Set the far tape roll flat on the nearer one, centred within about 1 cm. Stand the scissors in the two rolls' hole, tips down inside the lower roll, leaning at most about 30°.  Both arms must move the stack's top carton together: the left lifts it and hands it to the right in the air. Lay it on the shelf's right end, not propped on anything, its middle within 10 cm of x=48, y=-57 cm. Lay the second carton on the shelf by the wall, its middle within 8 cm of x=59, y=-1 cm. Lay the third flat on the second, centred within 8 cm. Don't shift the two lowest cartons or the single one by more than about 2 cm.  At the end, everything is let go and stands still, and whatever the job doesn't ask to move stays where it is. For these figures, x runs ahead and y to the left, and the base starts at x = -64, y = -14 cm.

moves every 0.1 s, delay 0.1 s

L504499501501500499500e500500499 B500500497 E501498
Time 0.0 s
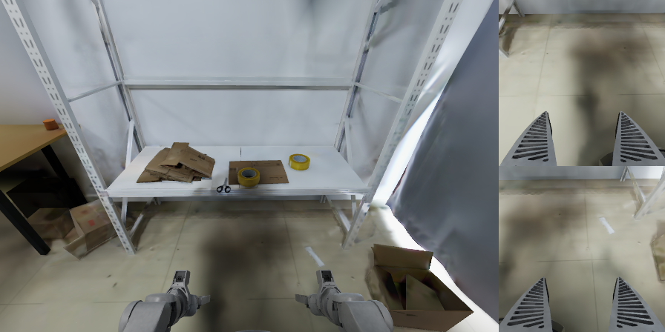C532 R563717347501587549600499499119e551610230 L446716346501587549600499500119e435609230 E500533

L515495505503500495500e500499495
L530488509506500490500e500499491
L543479513510499486500e499498486
L551470516512498482500e499497482
L551460516513496479500e499496479
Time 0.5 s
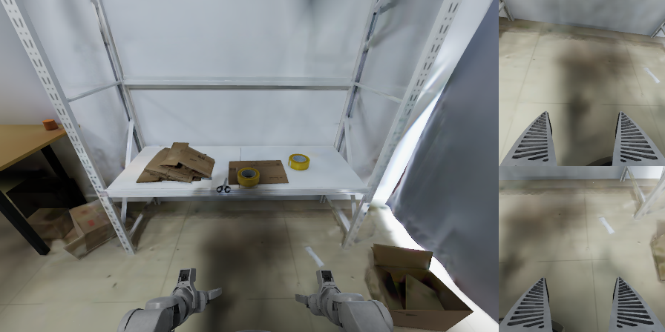C532 R563717347501587549600499499119e551610230 L460709351514580558598482501119e435609226 E500533

L549449517515494477500e499495476
L542439516516491475500e499493473
L530433514516489474500e499492472
L515429511515486474500e499491472
L499430508513484474500e499490472
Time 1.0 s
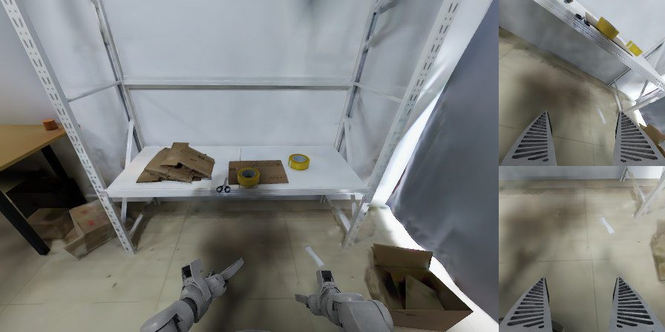C532 R563717347501587549600499499119e551610230 L481683360532554578583445503119e435606215 E500533

L483436504511482475500e499489473
L471444500509481477500e499489474
L462454495507481479500e499488476
L457465492505482481500e499489479
L458476490503483484500e499490482
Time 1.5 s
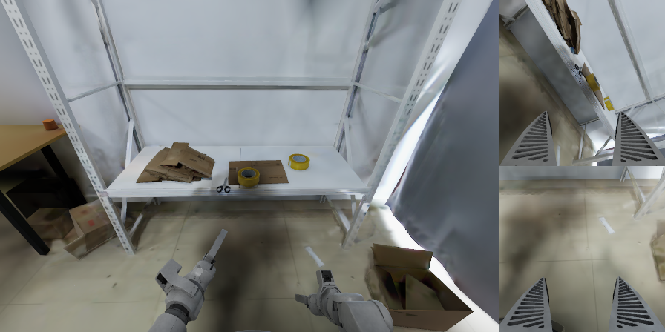C532 R563717347501587549600499499119e551610230 L469650362519523595546412512119e435601202 E500533

L463485489502485487500e499492486
L471492490501489491500e499493489
L482496493501494495500e500496493
L493497497500498498500e500498497
L497499499
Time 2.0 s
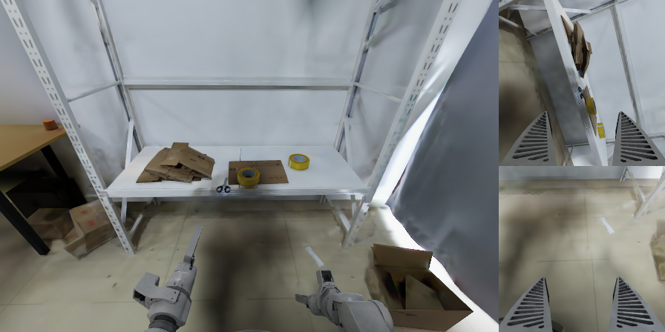C532 R563717347501587549600499499119e551610230 L456645358504518598527405516119e434598197 E500533

hold
hold
hold
hold
R502496506e502501503
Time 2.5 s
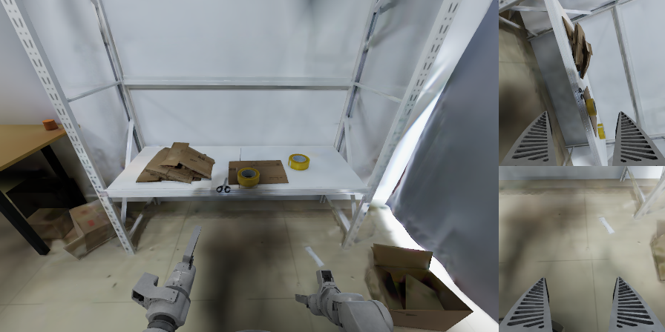C532 R563717347501587549600499499119e552610231 L455645358504518598527405517119e434597196 E500533

R506486523503502500500e506502511
R513471546507504500500e512503521
R519455565509506499500e518503532
R524440579511506499500e523502541
R527428584511506499500e526499547
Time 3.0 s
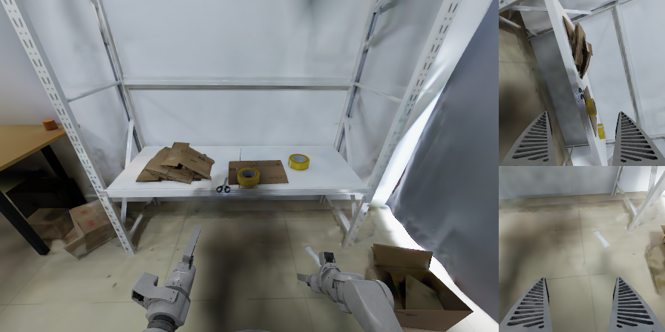C532 R568704366504582557600500492119e557610240 L455644358504518598527405517119e434597196 E500533

R529420582511507499500e528495550
R528415577511507499500e528491550
R528415568510506498500e528487548
R526419557509505498500e525485543
R523429544507504499500e522485536
